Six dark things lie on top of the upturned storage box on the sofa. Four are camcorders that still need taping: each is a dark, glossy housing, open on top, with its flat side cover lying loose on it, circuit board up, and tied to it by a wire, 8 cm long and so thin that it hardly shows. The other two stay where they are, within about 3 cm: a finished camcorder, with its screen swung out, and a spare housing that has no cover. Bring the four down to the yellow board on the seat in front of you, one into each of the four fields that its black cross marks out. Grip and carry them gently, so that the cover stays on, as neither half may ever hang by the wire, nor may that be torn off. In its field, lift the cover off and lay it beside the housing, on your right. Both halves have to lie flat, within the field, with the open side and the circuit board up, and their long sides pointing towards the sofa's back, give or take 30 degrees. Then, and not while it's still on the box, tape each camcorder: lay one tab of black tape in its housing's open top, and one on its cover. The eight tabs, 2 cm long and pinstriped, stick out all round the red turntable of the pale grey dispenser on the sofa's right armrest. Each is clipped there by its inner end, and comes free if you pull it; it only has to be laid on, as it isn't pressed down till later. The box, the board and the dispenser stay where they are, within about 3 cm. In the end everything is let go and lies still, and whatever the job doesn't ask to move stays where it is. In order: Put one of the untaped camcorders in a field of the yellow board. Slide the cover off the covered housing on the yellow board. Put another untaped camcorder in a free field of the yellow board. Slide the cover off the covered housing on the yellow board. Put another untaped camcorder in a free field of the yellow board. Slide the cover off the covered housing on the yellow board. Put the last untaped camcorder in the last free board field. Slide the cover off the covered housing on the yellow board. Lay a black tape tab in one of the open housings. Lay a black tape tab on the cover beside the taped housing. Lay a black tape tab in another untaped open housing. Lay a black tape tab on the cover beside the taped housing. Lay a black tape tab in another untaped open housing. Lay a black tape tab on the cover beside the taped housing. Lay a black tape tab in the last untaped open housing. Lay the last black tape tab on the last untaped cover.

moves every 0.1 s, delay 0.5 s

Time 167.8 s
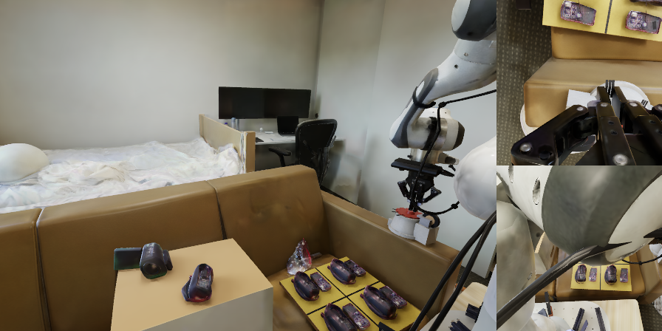C516 R646597448495600495445501584007e616459363

R482509479503502497493
R482512480503502496493
R482515481504502496493
R479520480504502496493
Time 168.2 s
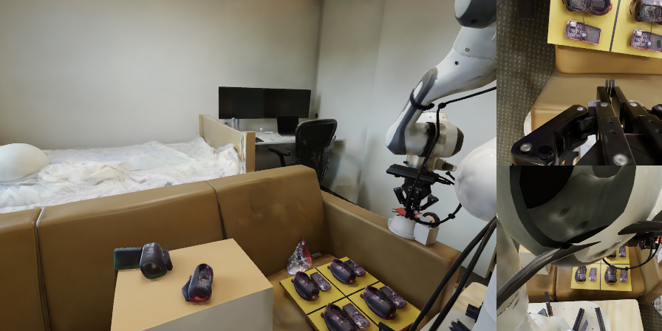C516 R638600439495600495446501584007e614456359

R484516485503502497493
R486521487503502497493
R487526490504502497493
R487534489504503497493
